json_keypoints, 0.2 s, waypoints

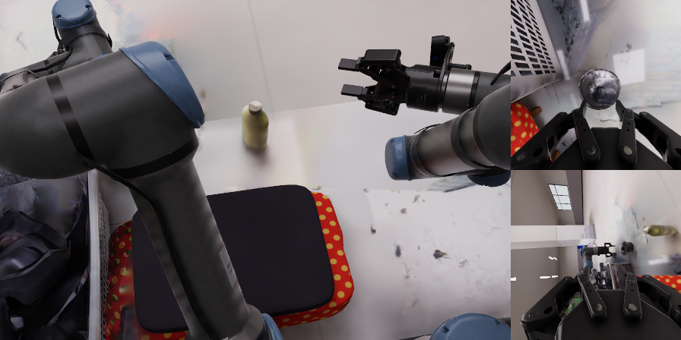R 490 -158 437, 48 85 -21, -10 -18 -98, 60. L 683 305 174, 0 0 -100, 98 -18 0, 61. Camera -125 100 1213, 50 -8 -86, -16 -99 0
{"right": {"points": [432.2, -259.6, 462.1, 494.3, -150.4, 476.1, 486.0, -164.7, 398.1]}, "left": {"points": [682.7, 304.8, 294.3, 722.8, 297.4, 174.3, 643.0, 311.9, 174.2]}}

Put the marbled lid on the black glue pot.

{"right": {"points": [432.2, -259.6, 461.9, 494.4, -150.3, 476.3, 486.1, -164.7, 397.8]}, "left": {"points": [682.8, 305.7, 298.4, 722.6, 298.4, 178.5, 643.5, 312.8, 178.3]}}
